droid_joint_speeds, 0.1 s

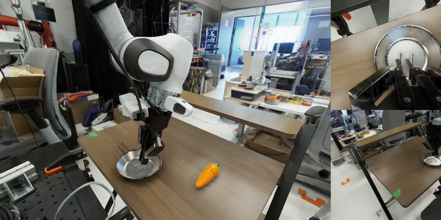R joints 12 34 -13 -121 16 135 2, 482 7 44, -31 8 -95, 25 97 0, 14. Camera 276 -330 356, 60 70 -37, 76 -65 1

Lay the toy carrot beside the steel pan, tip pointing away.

[-0.12, -0.07, -0.14, 0.16, -0.29, 0.25, -0.51, 0.61]
